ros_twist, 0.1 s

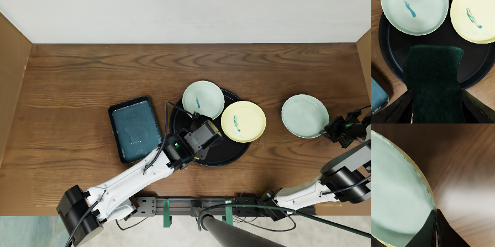R 274 -497 93, 24 20 -95, -72 -62 -31, 3. L 222 0 178, 39 -20 -90, -39 -92 4, 51. Camera 36 35 922, 31 0 -95, 0 -100 0

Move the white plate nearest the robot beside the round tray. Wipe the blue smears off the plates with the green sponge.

right_twist: {linear: {x: -0.004, y: 0.003, z: -0.062}, angular: {x: 0.02, y: -0.01, z: -0.01}}
right_gripper: {position: 0.000}
left_twist: {linear: {x: 0.000, y: 0.000, z: 0.000}, angular: {x: 0.00, y: 0.00, z: 0.00}}
left_gripper: {position: 0.011}
